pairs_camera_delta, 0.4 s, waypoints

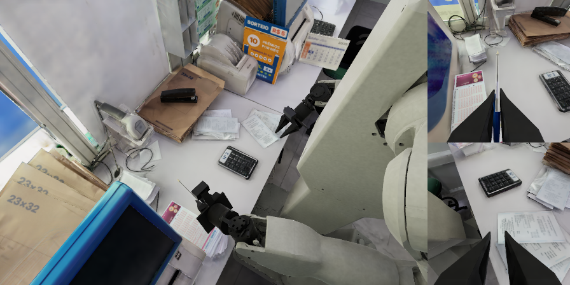R 267 -37 939, -63 70 34, -54 -71 45, 26. L -44 181 716, -56 -15 82, 70 -61 36, 9. Camera 843, -1 -52 -86

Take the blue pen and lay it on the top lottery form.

R: position x=+0 y=+0 z=+0 rotation rx=+0.1 ry=-0.2 rz=+0.0 grip=+1 | L: position x=-11 y=+44 z=-13 rotation rx=-0.3 ry=-6.2 rz=-10.3 grip=-9
